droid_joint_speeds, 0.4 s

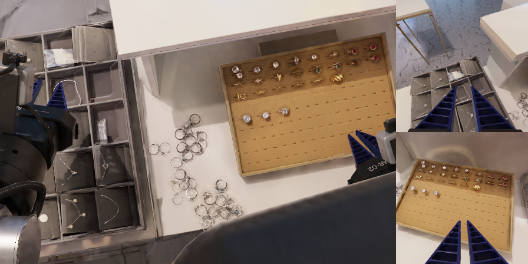R joints 49 -30 6 -140 -14 25 -86, 240 -269 104, 81 11 -58, 16 -99 4, 13. L joints -3 18 -2 -138 23 73 97, 421 163 207, 77 -30 -56, -41 -91 -9, 27. Camera 144 24 875, 22 -7 -97, -28 -96 0

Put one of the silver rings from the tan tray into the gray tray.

[0.00, 0.00, 0.00, 0.00, 0.00, 0.00, 0.00, 0.89, 0.00, 0.21, -0.23, 0.08, 0.16, -0.19, 0.12, 0.75]
